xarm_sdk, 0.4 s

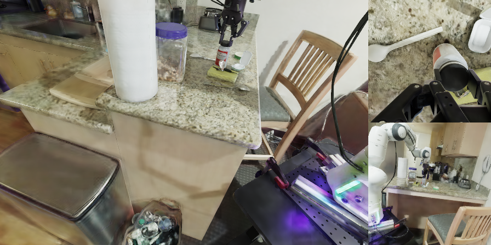R 604 97 105, 2 1 -100, -93 -38 -2, 39. Camera 33 631 329, 63 -41 -66, -49 -87 8
arm.set_servo_cartesian([603.9, 97.4, 105.1, -179.0, -0.1, -68.0])
arm.set_gripper_position(383)

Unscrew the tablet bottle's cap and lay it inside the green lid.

arm.set_servo_cartesian([600.1, 94.6, 132.7, -179.9, 0.1, -65.9])
arm.set_gripper_position(0)
